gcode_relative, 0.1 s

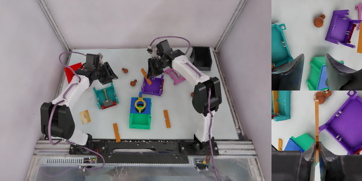R 386 -37 164, 23 59 -78, 45 -77 -45, 4. L 363 170 176, 57 -37 -73, 15 -83 54, 37. Camera -174 13 968, 50 3 -87, 1 -100 -3

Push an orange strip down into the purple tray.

T1 G91 G1 X3.4 Y-5.3 Z-7.4 A-3.0 B-2.2 C6.6 S0.0
T2 G91 G1 X-5.2 Y14.2 Z-17.6 A5.6 B1.1 C1.8 S27.3
